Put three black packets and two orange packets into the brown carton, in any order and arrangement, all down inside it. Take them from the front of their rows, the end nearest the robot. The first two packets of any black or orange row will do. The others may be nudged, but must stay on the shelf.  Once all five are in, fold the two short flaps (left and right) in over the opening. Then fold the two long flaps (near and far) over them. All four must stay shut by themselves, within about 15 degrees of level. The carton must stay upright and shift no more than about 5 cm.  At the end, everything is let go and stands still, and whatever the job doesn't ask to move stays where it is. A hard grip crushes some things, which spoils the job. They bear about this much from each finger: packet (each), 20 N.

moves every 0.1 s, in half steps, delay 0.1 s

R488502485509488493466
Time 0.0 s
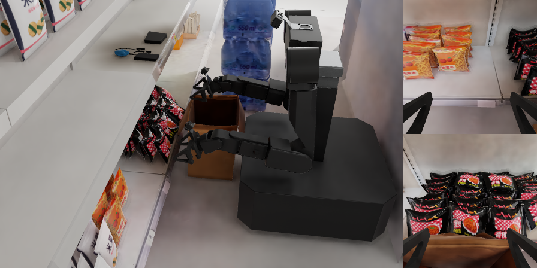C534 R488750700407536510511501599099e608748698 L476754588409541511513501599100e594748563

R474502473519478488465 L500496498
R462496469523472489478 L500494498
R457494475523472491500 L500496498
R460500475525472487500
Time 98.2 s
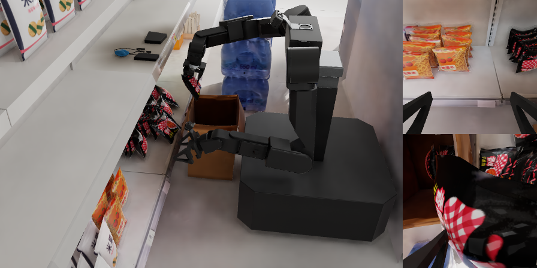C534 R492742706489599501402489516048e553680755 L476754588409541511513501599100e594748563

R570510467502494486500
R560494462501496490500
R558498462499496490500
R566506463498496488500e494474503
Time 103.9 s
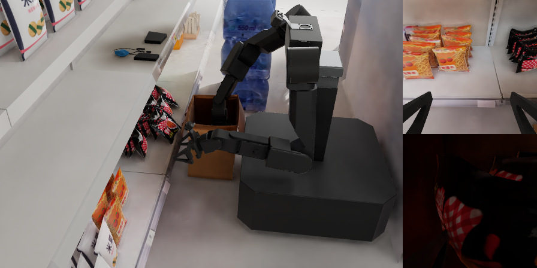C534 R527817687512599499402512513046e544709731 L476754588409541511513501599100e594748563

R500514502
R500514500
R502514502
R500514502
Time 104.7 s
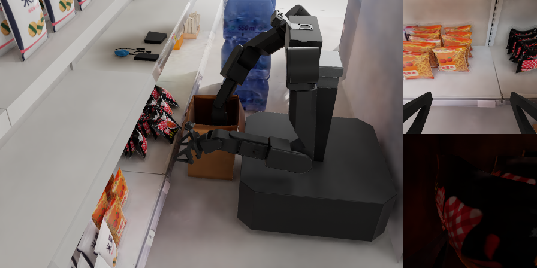C534 R527821687512599499402512513046e544712728 L476754588409541511513501599100e594748563

R500514502
R500514502
R501514504
R501512504
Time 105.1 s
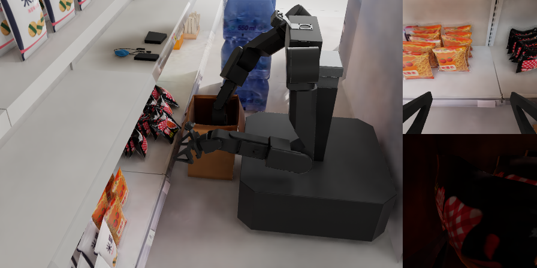C534 R527824687512599499402512513046e544713726 L476754588409541511513501599100e594748563

R501514504
R500516502
R500514502
R502514502
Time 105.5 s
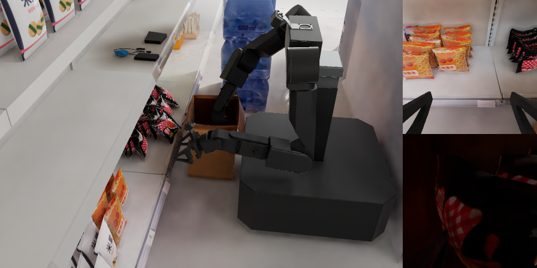C534 R527826687512599499402512513046e543714724 L476754588409541511513501599100e594748563

R501514504
R501514504
R501514504
R501514504
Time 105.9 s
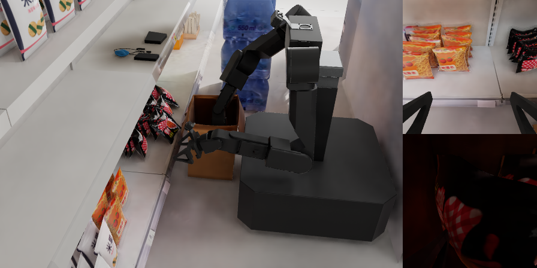C534 R527829687512599498402512513046e543716722 L476754588409541511513501599100e594748563

R500500500
R500500500
hold
hold
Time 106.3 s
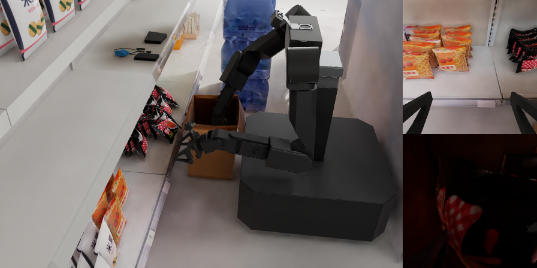C534 R527829687512599499402512513046e543716721 L476754588409541511513501599100e594748563

hold
R500498498498500500519 L491504491492504499481
R500498498498500500519 L482508482486508498481
R500496498498500500512 L470506472479510497491
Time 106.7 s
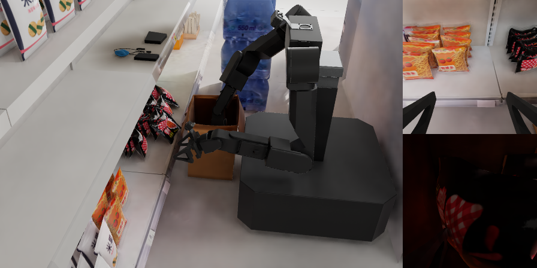C534 R527829687512599499402512513062e543716721 L475754588410541513516504599079e592747561

R498496500 L468510468477510495500
R496492502 L470514472477512497500
R496486501 L472516473477512497500
R492462499 L472518469477510495500
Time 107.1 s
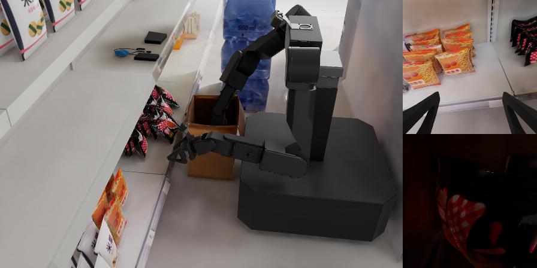C534 R527829686512599499402512512063e543716722 L471755584411544514523516596080e587746554

R491442505 L470514472479510495500
R479422507 L474512473481508496500
R472412502 L479512475483506496500
R479410495497500504500 L481514478485506496500
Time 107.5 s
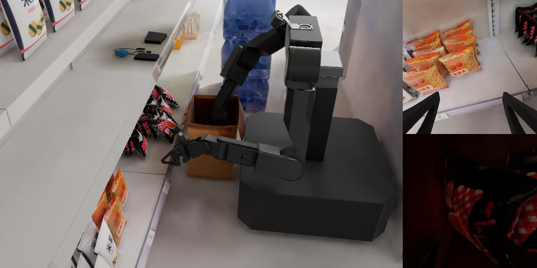C534 R527818687514599500402514513063e544711729 L466757580413548514530527592080e581743548

R485438494 L486508484490504497500
R487438496494498503500 L486508482490504497500
R488428500 L484510482488506498500
R480410505e518460548 L479510476483506496500
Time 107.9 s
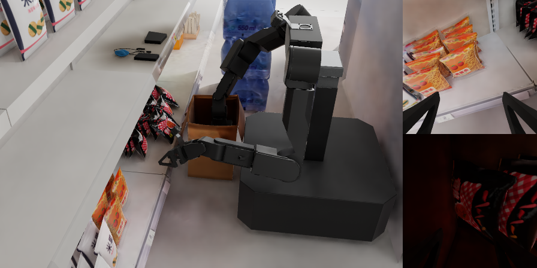C534 R528809686514599499402514513063e545706735 L464758578414550514533531589080e578741545

R478432503497500506500e515472536 L483506478488504498500
R485436496495502505500 L486506482490504497500
R494426497 L486512482488506498500
R482410502 L479510476484506498500
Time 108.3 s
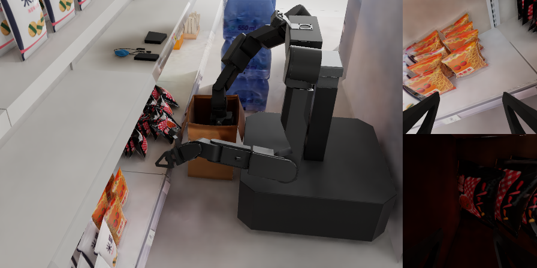C534 R528795687515599499402515513063e547700742 L461759576416552514538538585080e575739542

R478432503497500506500 L483506478488502498500
R484434500 L485506480490504497500
R492426501 L486510482488506498500
R484410504 L480510472483506496500
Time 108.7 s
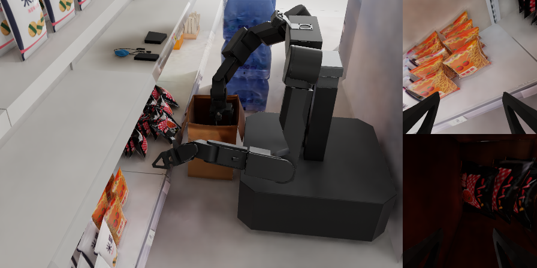C534 R527784687515599499402515513063e548694746 L459760574417554514541543580080e572737539

R478432503499498506500 L483506478490504497500
R486436502e511474521 L483506478490502497500
R494428501e513470523 L485510478488504498500
R490414501 L481510474484506498500
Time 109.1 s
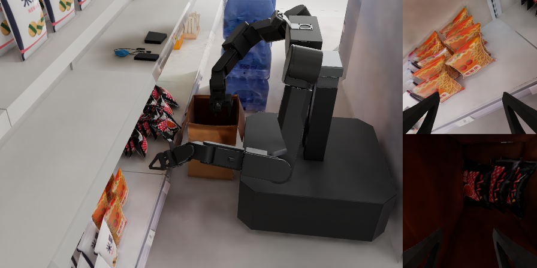C534 R526773687515599499402515513063e549689749 L457761572418555513544547577080e569735537

R484434504499500506500 L485506476488504498500
R485434506495500509500 L483508476488504498500
R493426511495502505500 L481510476485506496500
R488426518497502506500e513442527 L480510472485506496500
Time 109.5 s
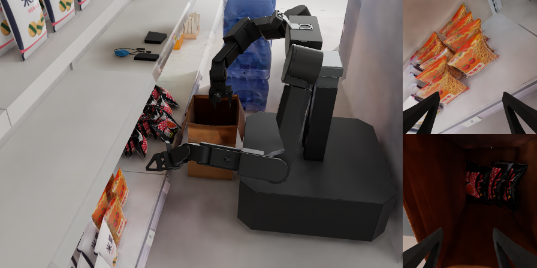C534 R526762687514599497402515513063e551683753 L454762570419557513548552571080e565733534

R482442533488506514500e535442538 L478506467484506498500
R494460549480508515500 L476510467479508497500
R504480582478514515500 L473514465479508495500
R498490583472518518500 L471510461479508495500
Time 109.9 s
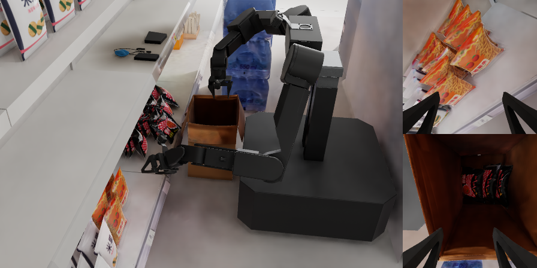C534 R523751695504598482402507517063e561674761 L450764566421560511554559561080e559729531

R504502582472518516500 L473512459477508495500
R504508592474520515500 L473512459477508497500
R498504595474522515500 L473514463479508495500
R498504597475522513500 L473514461479508495500
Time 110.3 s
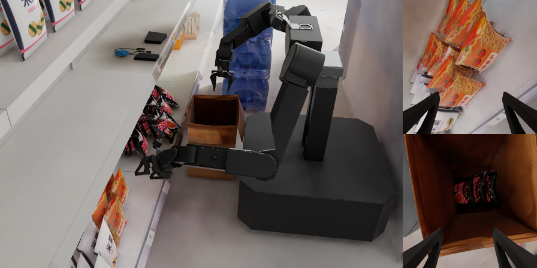C534 R523751708488590458403499526063e578668768 L445766562423563509559565548080e553724529

R498506597475522513500 L473510459479508495500
R498508597475522513500 L474512457477508495500
R502514595475522513500 L474512457477508497500
R501518589475522513500 L475514459479508495500
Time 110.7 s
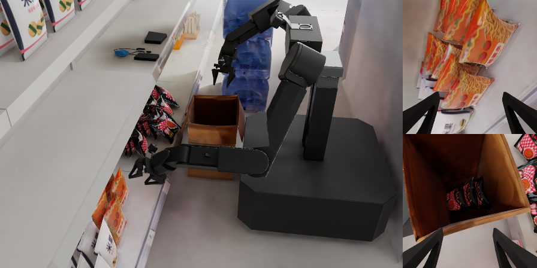C534 R523751721473576441407496537063e587665771 L440767557425565506563570534080e546719528

R504530578475520513500 L475514459479508495500
R503536572477520513500 L472510457479506495500
R510550559477520511500 L475514461479506495500
R510558547475520511500 L475518463479506495500
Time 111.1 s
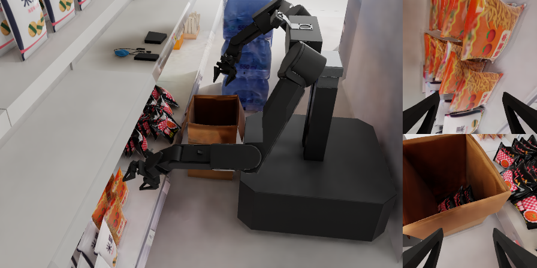C534 R522755733455557431414492550063e589669771 L434769553427568503567572520080e540714529

R516576528473516509500 L476524467479506495500
R514582518473514509500 L474526473479508495500
R514580516477514507500e483584480 L476528483481508494500
R512570519481514507500e489576479 L479530497485506494500
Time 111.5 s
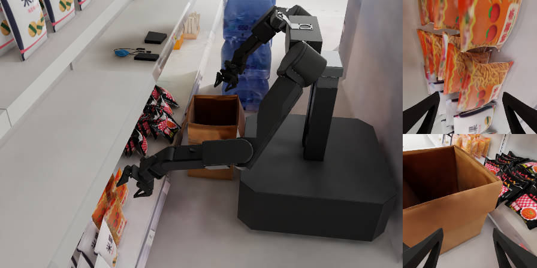C534 R524767735445537425419496558063e585679768 L429772547428569497569572505080e533710531

R504552518485514508500 L485528508489504495500
R496530517495508505500 L491520507494502497500
R498524514494506503500 L492516503496502497500
R502522512493508505500 L490512499494504497500
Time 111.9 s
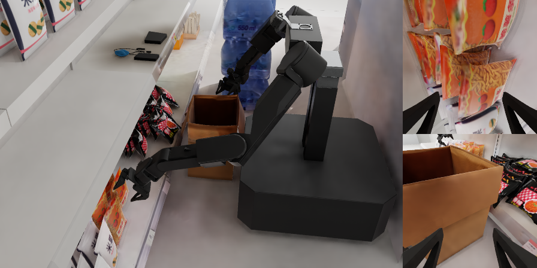C534 R525774736439527426422498563063e583689765 L428776547429571496571571500080e529709534

R503532508492506503500 L488512504494504499500
R504526503492506501500 L489510505496502499500
R499522508496506502500 L493514507496502497500
R505518509494504503500 L493510505496502499500
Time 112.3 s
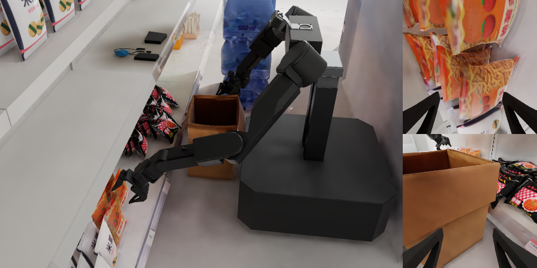C534 R525778736436520426424500566063e581695762 L426777547430571494571570495080e527708536

R503522510494504503500 L493508505496502499500
R501522506496504501500 L495510505
R505518505 L495506507
R505508505 L497504508
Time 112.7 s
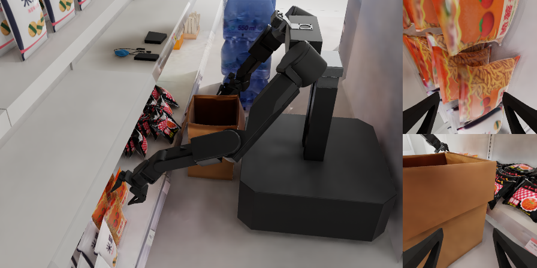C534 R524780737434516427426500567063e580698760 L425778546430571494571570494080e525707537

R505504505 L497502506
R504502503 L497502506
R505502505 L497502506
R504502503 L497502506
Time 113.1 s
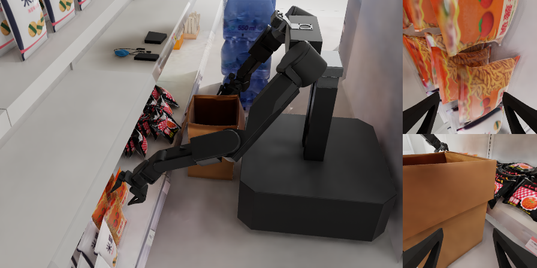C534 R525780737434516427426500567063e580699760 L425779547430571494572570494080e525707538

R503502506 L499502504
R502502504
R501502506
hold
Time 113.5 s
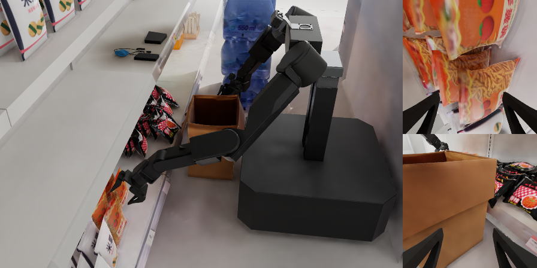C534 R525781737434517427426501567063e580699760 L425779547430571494572570493080e524707538

hold
hold
hold
L499512496
L497524492
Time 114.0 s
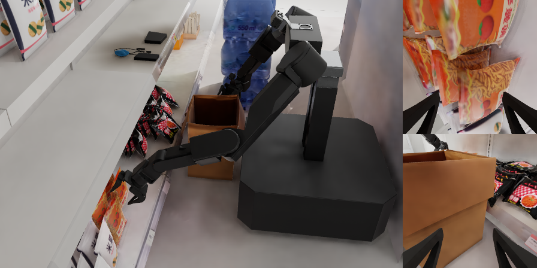C534 R525781737434517427426501567063e580699760 L424779547429571494571570493080e524707539

L500534488
L502532488
L502526486
L503514490
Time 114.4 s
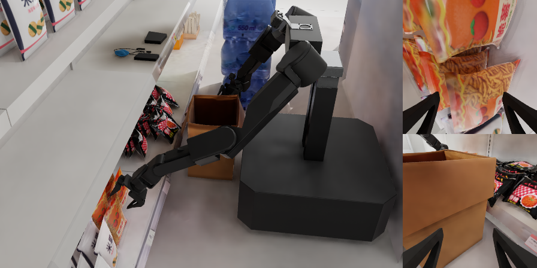C534 R525781737434517427426501567063e580699760 L423784546430571494571570493080e522707543

L503512492
L499512494
L501518494
L501518494
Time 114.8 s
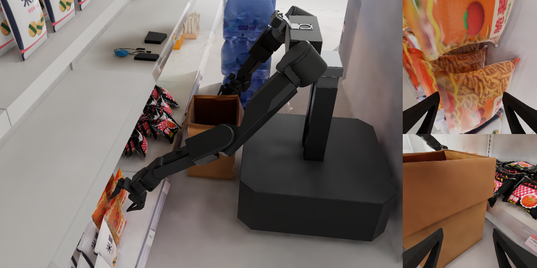C534 R525781738434517427426501567063e580699760 L423786545430571494571570493080e520707546

L503516494
L505510491
L503504494
L503502496
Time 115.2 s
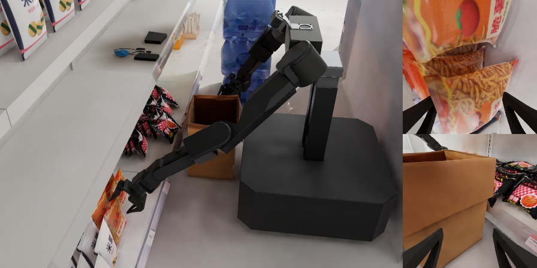C534 R525781738434517427426501567063e580699760 L423788544430571494571570493080e518706548

L501502496
hold
L504502498
hold
hold
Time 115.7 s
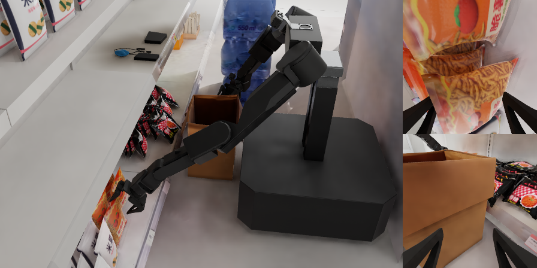C534 R525781738434517427426501567063e580699760 L423788544430571493572569493080e518706548

hold
hold
L511500495502504500495
L523500491504506498495
L533500476504504498495
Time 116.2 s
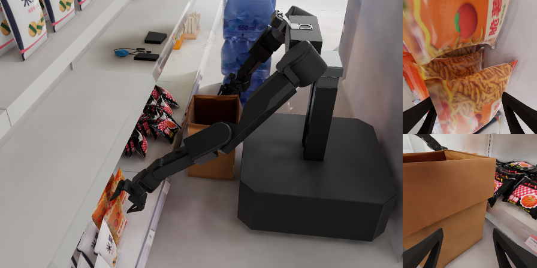C534 R525781738434517427426501567063e580699760 L424788545430572495572569492077e519707546

L534498469504502498495
L535498471504504498495
L533498476506504497495
L533498476508504497495
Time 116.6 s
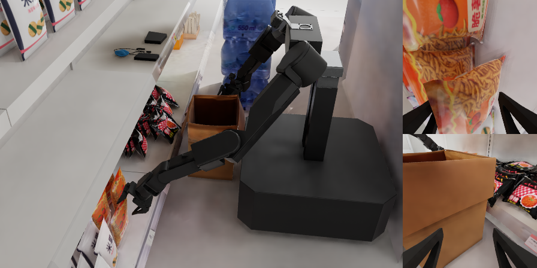C534 R525781738434517427426501567064e580699760 L431788541433574500574567492068e527709537

L531496476508504497495
L531494476506504497495
L529496476506506497495
L522500479506506497495
